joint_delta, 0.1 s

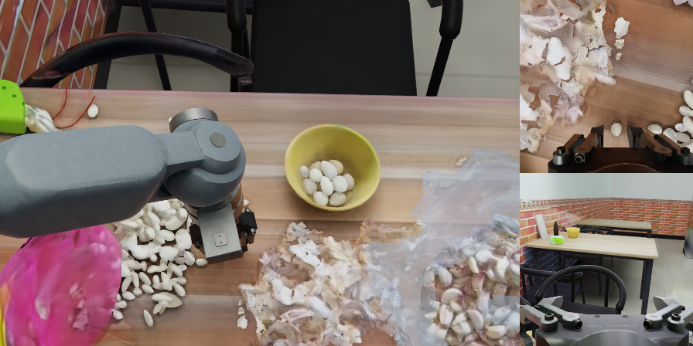R joints -95 62 71 135 39 -33 -25, 423 -323 310, 93 28 -24, 29 -96 2, 103. L joints -26 -50 84 -94 12 -11 59, 449 140 13, 2 -7 -100, -34 94 -7, 28. Camera 105 50 945, 46 6 -88, 13 -99 0

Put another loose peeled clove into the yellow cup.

L501501500500501500499476
